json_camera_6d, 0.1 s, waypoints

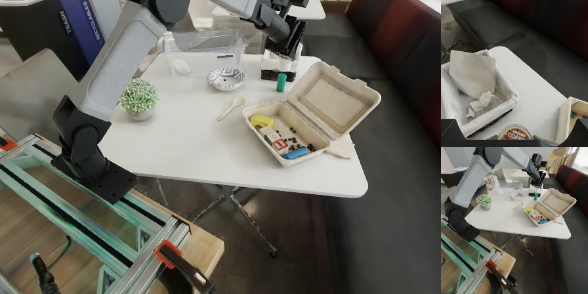R 214 -298 751, 63 -2 78, 68 51 -53, 45. Camera 450, -3 -71 -70
{"arm": {"position": [0.214, -0.298, 0.751], "rotation": [0.381, -0.862, -0.335, 0.678, 0.506, -0.532], "gripper": 0.045}}

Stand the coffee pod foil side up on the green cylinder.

{"arm": {"position": [0.218, -0.290, 0.772], "rotation": [0.376, -0.863, -0.338, 0.684, 0.504, -0.528], "gripper": 0.030}}
